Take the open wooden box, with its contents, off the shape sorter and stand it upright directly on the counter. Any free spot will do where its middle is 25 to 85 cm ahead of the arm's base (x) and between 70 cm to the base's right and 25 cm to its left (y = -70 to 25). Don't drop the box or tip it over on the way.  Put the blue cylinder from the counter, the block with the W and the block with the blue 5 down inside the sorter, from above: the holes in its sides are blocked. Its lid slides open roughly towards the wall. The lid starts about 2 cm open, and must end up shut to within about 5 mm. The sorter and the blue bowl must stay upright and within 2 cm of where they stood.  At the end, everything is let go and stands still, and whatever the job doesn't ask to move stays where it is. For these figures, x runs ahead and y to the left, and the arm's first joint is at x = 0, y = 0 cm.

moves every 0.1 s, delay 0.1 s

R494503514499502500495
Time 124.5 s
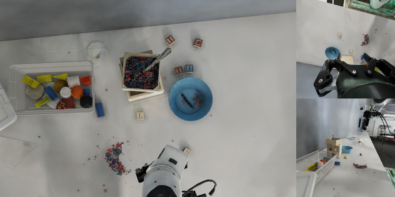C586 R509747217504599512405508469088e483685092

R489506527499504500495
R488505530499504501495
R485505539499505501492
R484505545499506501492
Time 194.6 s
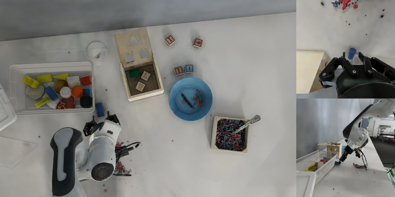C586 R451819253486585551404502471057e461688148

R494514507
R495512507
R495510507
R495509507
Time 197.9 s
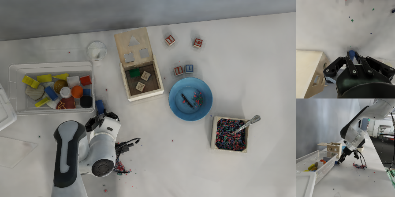C586 R452822257487585551405504469028e459690152

R511465488498498502490
R507460487498498504490
R507459484498497504490
R505464483498498504490
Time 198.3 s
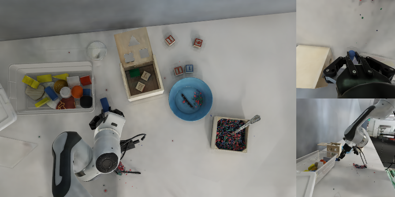C586 R457816259488587548406505466028e465687148

R503459484497496504490
R504459484496495503490
R510443487494492501490
R519430492492489500490
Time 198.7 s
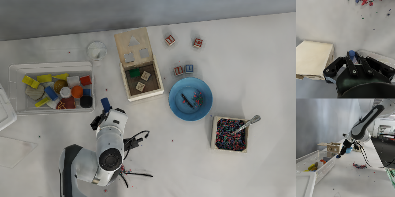C586 R460808258486589543408504461028e473684140

R525419498490486499490
R519432501494490499490
R524437511493489497490
R528444518492486494490
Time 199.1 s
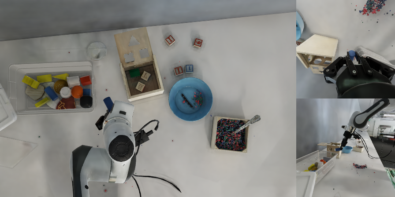C586 R467789258482593531414500449028e481682132

R532453527491485492490
R535461535492486491490
R536470539492486490490
R526483531494490492490
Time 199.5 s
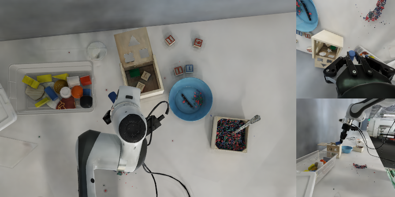C586 R474777263482596521422499438028e481682135

R525489534494491492490
R525491537494491493490
R529489542494491493490
R524489535496493495490
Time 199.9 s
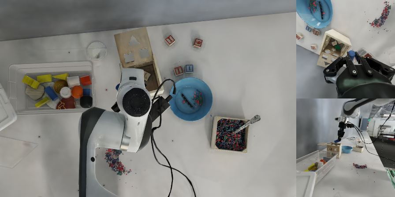C586 R481775272487598512429500430028e476686147

R524497536496492494490
R524504537495491494490
R524506536495491494490
R520518531495490493490
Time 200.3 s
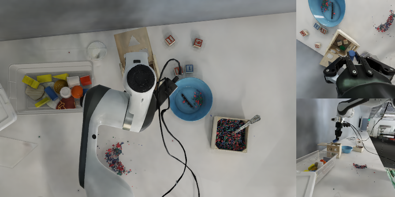C586 R489777281493600505437499423028e472693161

R516528525495490492490
R509523518496492494490
R506522512498495496490
R505518508499498498490
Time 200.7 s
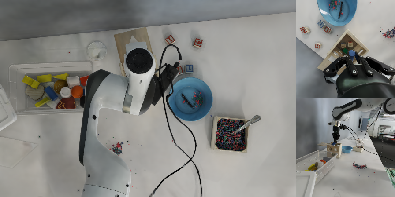C586 R491788286499600499444498417028e470700171

R505514505
R506509506
R505507507504501499490
R504505507504501500490
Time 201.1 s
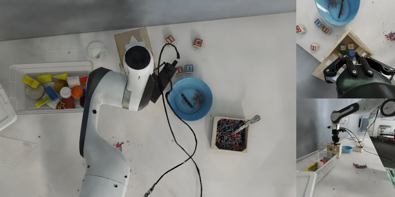C586 R492794286500600496445497416028e469703174

R502504505504501500490
R502504504504501501490
R501503503504501501490
R501503503504501501490
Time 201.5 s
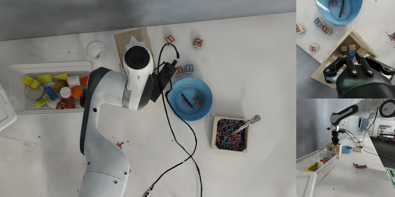C586 R492798287501600497445498416028e469704175

R501503502504501501490
R501501502504501501490
R501498502503501501490
R501496502503501502490
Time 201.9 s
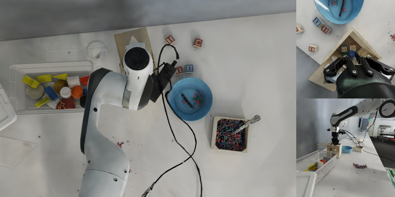C586 R493801287501600497445498416028e469705175

R500494503504501502490
R501493503504501502490
R500493503504501501490
R500493501503501501490
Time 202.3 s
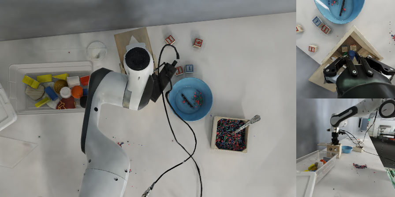C586 R493801288501600498445499416028e469705175

R499493498
R498493497
R499495496
R500497496
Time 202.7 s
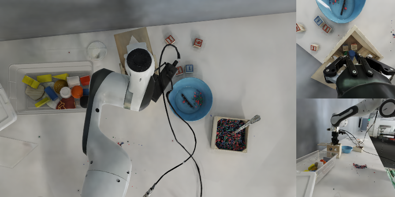C586 R493800289500600500445500416028e470704175

R501500497
R501502499
R502502500
R502502501
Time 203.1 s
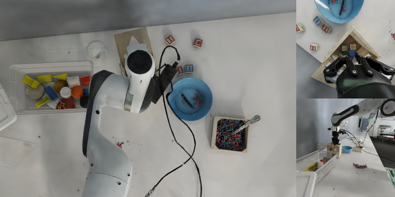C586 R492799287499600500445499417028e470703174

R502501501
R501500502
hold
hold
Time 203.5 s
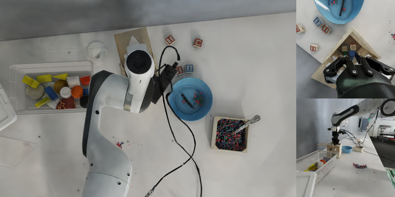C586 R493799287500600500445500417028e470703174

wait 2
R500508502
R500514502
R500519502
R501518501
R501517501
R501515501
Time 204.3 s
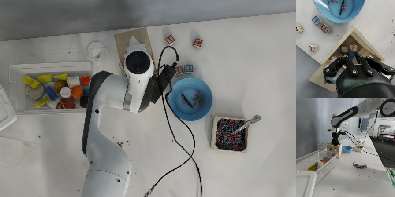C586 R493803288501600500445500417028e470704175

R500514501
R500513500
R500512500
R500511500
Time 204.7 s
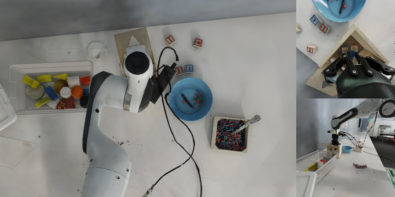C586 R493806288501600500445500417028e469705175

R500511501
R500509501500500502514
R500507501500500502510
R500506501500501502510
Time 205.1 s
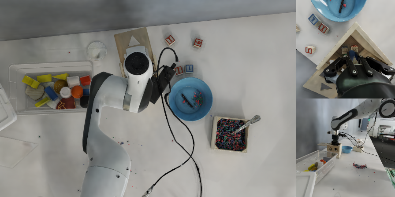C586 R493808287502600499445500416032e469705176

R500505501
R500505501
R500504502
R499503502
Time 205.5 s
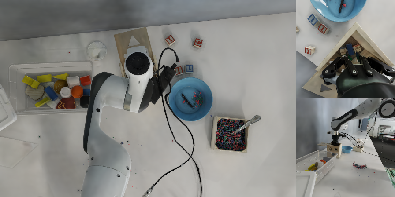C586 R493809287501600499444500417038e470705176

R499502501
hold
hold
hold
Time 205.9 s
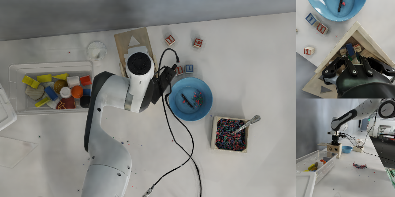C586 R493809288500600499444499417038e470706176

hold
hold
hold
hold
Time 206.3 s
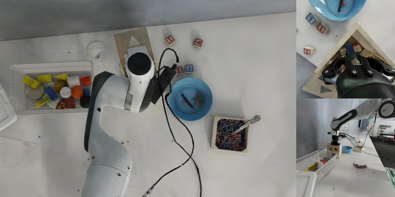C586 R493809288500600499444499417038e470706176

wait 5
R500484501
R500470501
R500451499
R501437495499502501500
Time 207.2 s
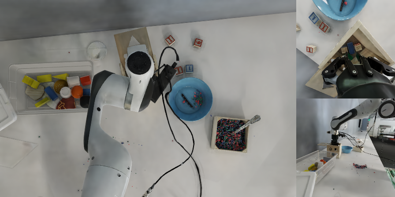C586 R492806289500600501445501417038e470705176

R500433494501508504495
R500436494503514506495
R494455506504518508491
R486472517504520509495
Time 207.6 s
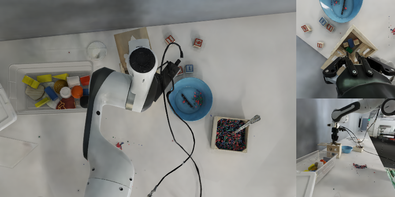C586 R492786292495600507437502422032e472701172

R486488516502516507500
R483499524502515506495
R481504532503516506495
R483506536504515505500
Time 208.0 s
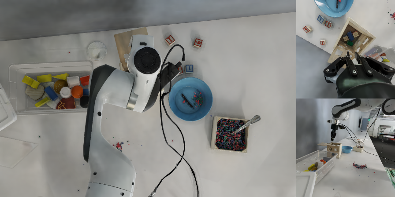C586 R488782297488598513427500431025e473701172

R483507541505516505495
R482506545506517505495
R484505542506516504495
R483504544507517504495
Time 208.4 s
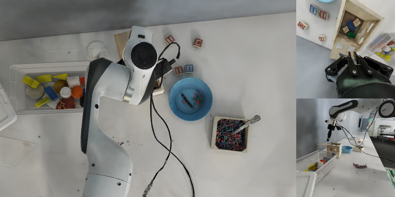C586 R482782308485597521418500443017e472705177

R482504545507518504495
R483503542507516504495
R482505543507516503495
R480506545508517503495
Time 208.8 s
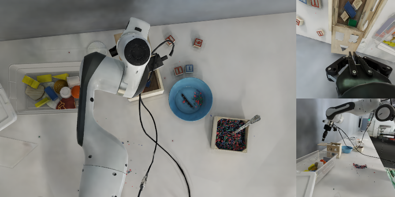C586 R477783321484593533409500458012e470712182

R482506541507515503495
R482515539506513502500
R483522537506512501500
R487529530504509501500
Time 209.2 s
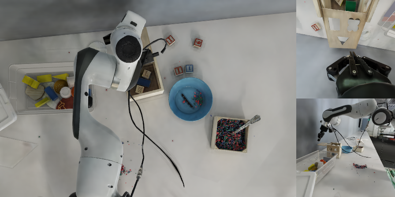C586 R473784330486590540405499469007e468717186

R490533523502506500500
R496528505501504500500
R501521490
R504511472
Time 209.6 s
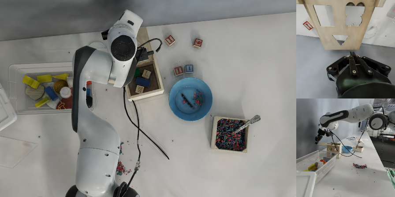C586 R471793336488589544403500474007e467723189

R505505456
R501500455
R501498446
R501498443497499501500
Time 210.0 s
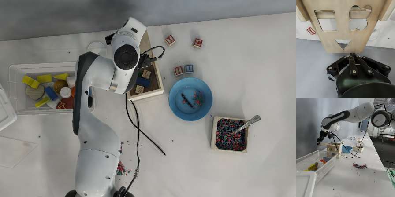C586 R474795331490588546403501477007e466718186

R501500446497499501500
R500501448497498501500
R500501452
R499502456
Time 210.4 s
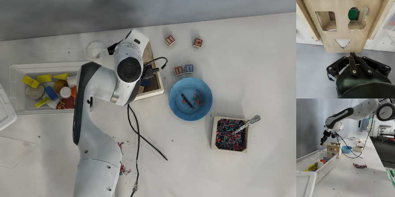C586 R477795322490589545403501476007e466709179

R498502461
R496502467
R496501471
R495501473
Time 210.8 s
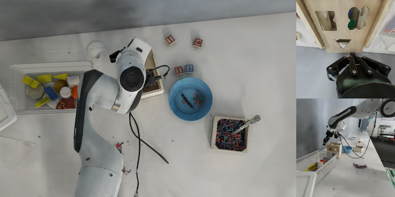C586 R478795315489589545403500476007e467705175

R496501474
R496501474
R497501474
R496501477
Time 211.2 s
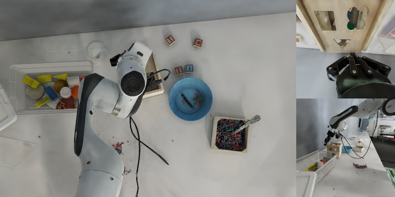C586 R478795312489589545403500476007e467702173

R495501480
R495501483
R495501485
R496501487
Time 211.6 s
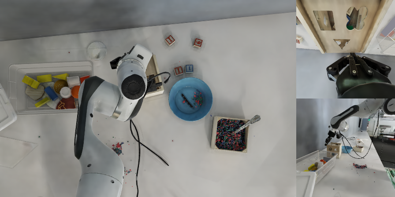C586 R478795309489589544403500475007e468700171

R498501490
R500500494
R502500498
R502500501
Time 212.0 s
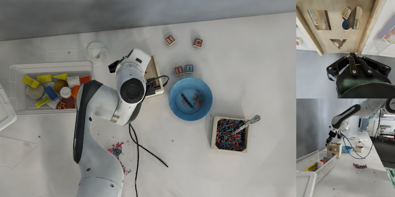C586 R477795306488589544403499475007e468699169

R502501502
R502501502
R502501502
R502501502
R501501502
R501501502
R501501502
R501501502
R500491503
R499481504
R501470502500501500518
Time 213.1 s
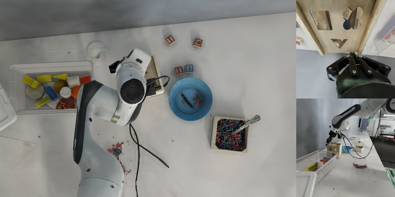C586 R478794306489589544403500474007e468698168

R501462498500501501518
R505452490499501502540
R509445484499501503540
R510448482498501503540
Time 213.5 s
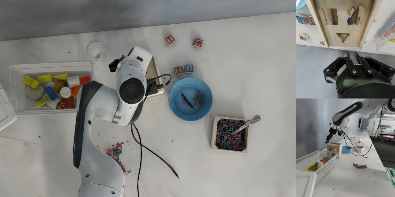C586 R481783306491589545403503474037e469696165

R508453482498501503540
R502470485498501503540
R497484490498501503532
R495495493498501502522
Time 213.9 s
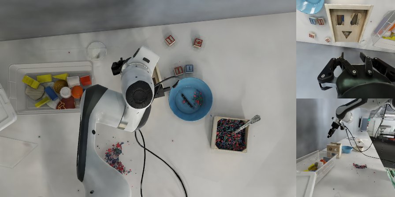C586 R484772303490589545403502474071e472692160

R495500494498501502513
R495500495
R495499495
R495498496
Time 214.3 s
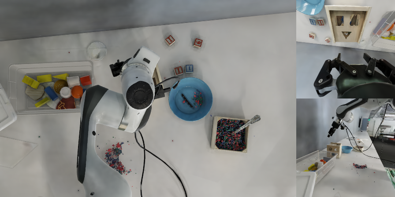C586 R484772303489589545403501474088e472692159

R496497497
R497497498
R498497498
R499498499
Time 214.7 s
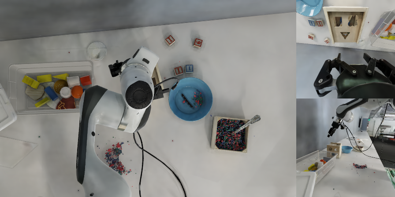C586 R483772302489589544403500475088e472691159

hold
hold
hold
hold
hold
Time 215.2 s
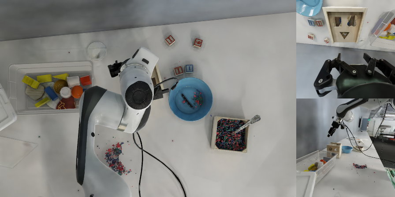C586 R483771302488589544403500475088e472691158

hold
hold
hold
hold
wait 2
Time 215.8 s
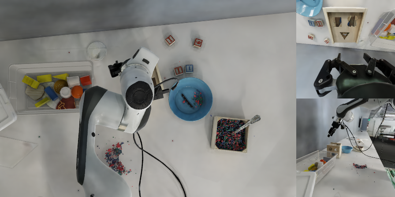C586 R483772302488589544403499475088e472691158

hold
hold
hold
hold
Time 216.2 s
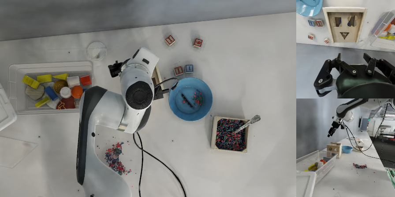C586 R483772302488589544403499475088e472691158

hold
hold
hold
hold
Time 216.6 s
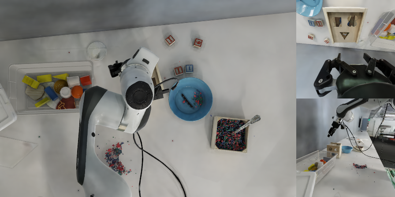C586 R483772302488589544403499475088e472691158

done
